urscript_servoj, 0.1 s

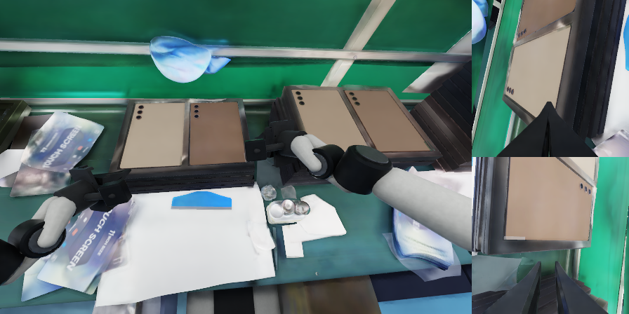R joints -37 36 -55 -93 -20 15 -29, 555 -40 208, 52 45 -73, 77 11 62, 15. L joints 3 64 -13 -98 -12 -18 -17, 491 302 171, 72 -45 -53, -67 -22 -71, 0. Camera 291 76 624, 46 -10 -88, -6 -99 9
servoj([-0.6494, 0.6230, -0.9619, -1.6173, -0.3447, 0.2601, -0.4996]) # right
rq_move(211) # right
servoj([0.0442, 1.1223, -0.2340, -1.7188, -0.2013, -0.3124, -0.2984]) # left
rq_move(255) # left

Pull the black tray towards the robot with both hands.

servoj([-0.5798, 0.6401, -0.9881, -1.5795, -0.4431, 0.1902, -0.3709]) # right
rq_move(255) # right
servoj([-0.0425, 1.0559, -0.2024, -1.4920, -0.1512, -0.3890, -0.4353]) # left
